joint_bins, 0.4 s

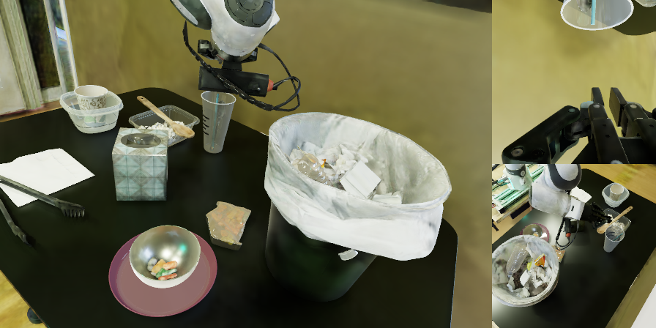R joints -48 24 42 -118 83 146 -129, 691 8 295, 62 63 -47, -71 71 0, 15. Camera 125 -480 493, 70 46 -55, 62 -77 15

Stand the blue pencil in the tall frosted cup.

done
